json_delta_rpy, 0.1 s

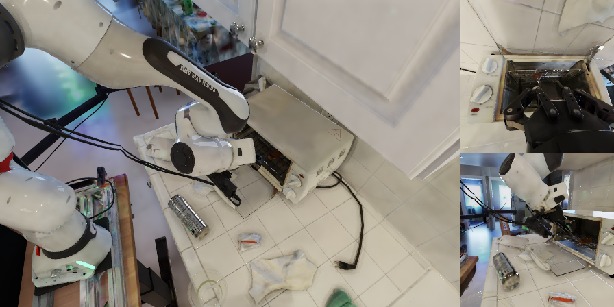R 587 46 131, 71 30 -64, -35 93 5, 41. Camera 327 -380 755, 23 57 -79, 93 -37 0

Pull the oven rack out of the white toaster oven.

{"arm": {"position": {"x": 2.3, "y": -0.5, "z": -2.0}, "rotation": {"roll": 0.1, "pitch": -0.5, "yaw": -0.1}}}
